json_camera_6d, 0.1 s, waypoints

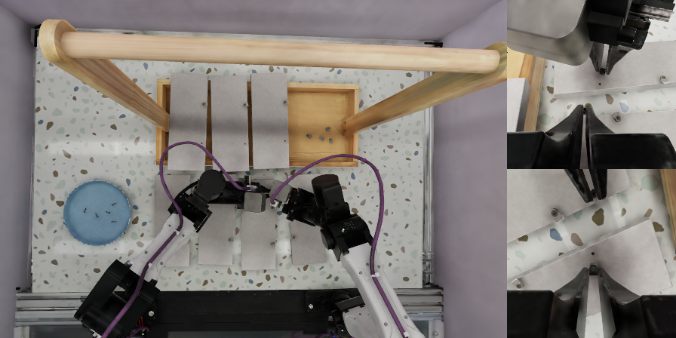R 122 93 858, -47 -16 87, 38 -93 4, 9. L 46 63 834, 97 5 24, -4 100 -3, 5. Camera 900, 5 -1 -100
{"right": {"position": [0.122, 0.093, 0.858], "rotation": [-0.797, -0.343, -0.497, 0.377, -0.926, 0.036], "gripper": 0.009}, "left": {"position": [0.046, 0.063, 0.834], "rotation": [0.245, -0.019, -0.969, -0.042, 0.999, -0.030], "gripper": 0.005}}

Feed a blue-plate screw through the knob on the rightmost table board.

{"right": {"position": [0.123, 0.089, 0.861], "rotation": [-0.820, -0.288, -0.495, 0.307, -0.951, 0.044], "gripper": 0.003}, "left": {"position": [0.045, 0.064, 0.834], "rotation": [0.248, -0.023, -0.968, -0.047, 0.998, -0.036], "gripper": 0.000}}
